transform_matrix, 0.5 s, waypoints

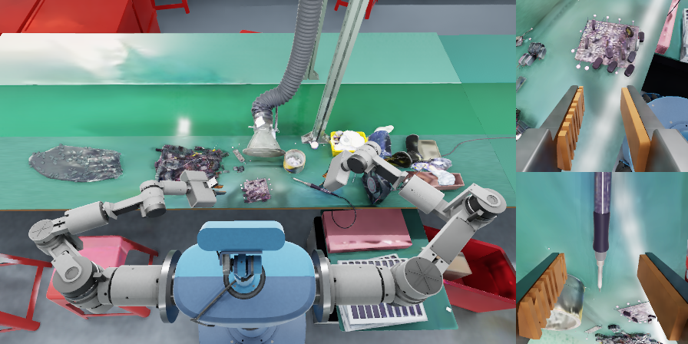R 439 -291 84, 14 31 -94, -92 38 -1, 41. L 388 111 108, 31 -67 -67, -91 -41 -1, 21. Camera -132 -26 1128, 51 0 -86, 0 -100 0
right matrix: -0.353 -0.925 0.143 0.439 -0.870 0.381 0.314 -0.291 -0.344 -0.014 -0.939 0.084; gripper: 0.041
left matrix: 0.275 -0.910 0.310 0.388 -0.612 -0.415 -0.673 0.111 0.741 -0.005 -0.671 0.108; gripper: 0.021

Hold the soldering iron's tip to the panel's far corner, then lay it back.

right matrix: -0.373 -0.918 0.134 0.447 -0.862 0.396 0.315 -0.281 -0.343 0.002 -0.939 0.053; gripper: 0.040
left gripper: 0.022
